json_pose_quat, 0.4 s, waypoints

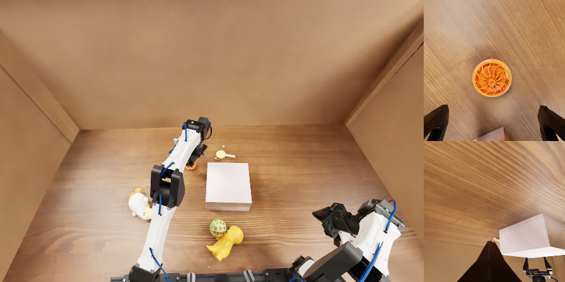R 186 -350 138, 49 33 -81, -56 83 0, 0. L 484 115 86, 12 19 -97, 82 -57 -1, 81. Camera -41 42 873, 62 -2 -78, -4 -100 0
{"right": {"position": [0.186, -0.350, 0.138], "rotation": [0.296, -0.280, 0.909, 0.089], "gripper": 0.000}, "left": {"position": [0.484, 0.115, 0.086], "rotation": [0.056, -0.879, -0.463, -0.099], "gripper": 0.081}}

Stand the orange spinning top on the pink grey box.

{"right": {"rotation": [0.296, -0.279, 0.909, 0.089]}, "left": {"position": [0.485, 0.124, 0.054], "rotation": [0.046, -0.914, -0.393, -0.086]}}
